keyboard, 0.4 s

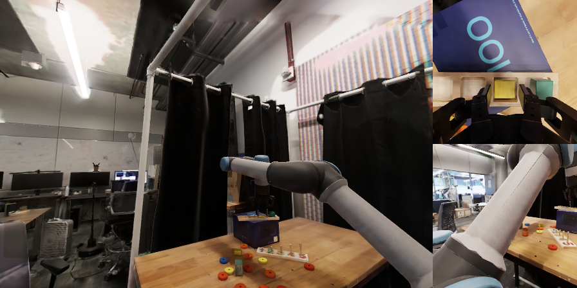R 241 235 981, 0 98 20, 100 -1 2, 39. Camera 392, 0 -14 99, 100 2 0

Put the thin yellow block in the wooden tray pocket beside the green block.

> r54 s31 z4
